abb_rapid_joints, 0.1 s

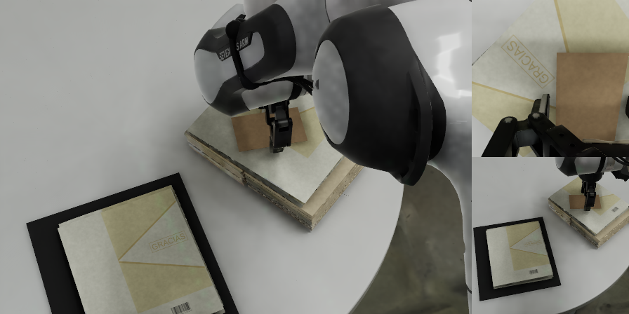R joints -1 53 6 -95 -7 147 -82, 662 50 73, 0 0 -100, -100 -2 0, 78. Camera 1 217 1032, 54 -9 -84, -17 -98 0
MoveAbsJ [-1.2,52.7,5.7,-94.8,-6.9,147.1,-81.9], vmax, fine, tool0;
g_MoveTo 78.4;

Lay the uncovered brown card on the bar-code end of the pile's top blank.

MoveAbsJ [-1.2,52.7,5.7,-94.8,-7.0,147.1,-81.6], vmax, fine, tool0;
